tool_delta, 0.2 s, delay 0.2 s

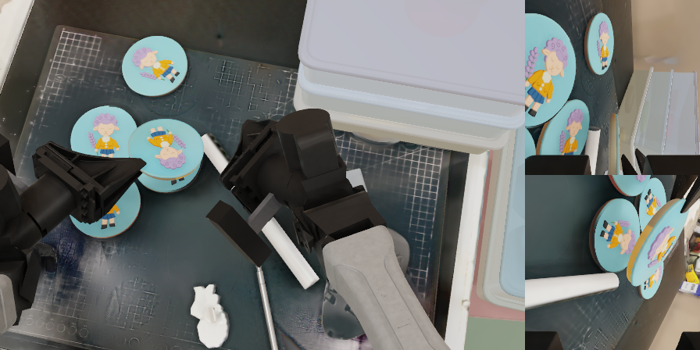R -8 813 298, -59 66 47, -51 -75 42, 30. L -162 805 245, 57 36 74, 20 -93 30, 8. Camera 893, 0 96 28, 100 0 0

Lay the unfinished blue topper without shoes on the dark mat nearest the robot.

R500500500500500500499 L479477438499503503492
